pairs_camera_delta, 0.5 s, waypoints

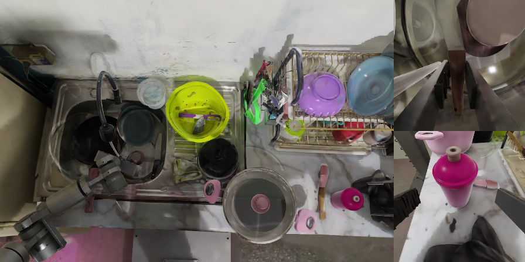R 607 233 1071, -81 13 58, 6 -95 29, 96. L -305 148 1340, 1 15 99, 93 36 -7, 17. Camera 1362, 0 -26 -96

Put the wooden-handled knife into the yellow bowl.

R: position x=+0 y=+0 z=+0 rotation rx=-0.1 ry=+0.0 rz=+0.0 | L: position x=+15 y=-8 z=-47 rotation rx=-0.6 ry=+0.4 rz=+4.2 grip=-16
